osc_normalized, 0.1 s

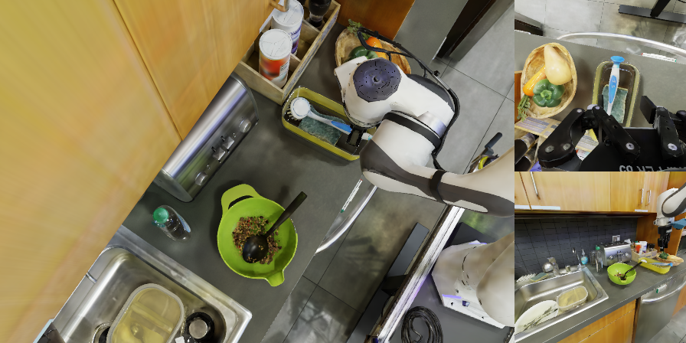R 402 -125 195, -4 -21 -98, -16 97 -20, 56. Camera 407 307 1194, 13 -21 -97, -85 -53 0

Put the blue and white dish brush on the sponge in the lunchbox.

[0.000, 0.000, 0.000, 0.000, 0.000, 0.000, -0.27]
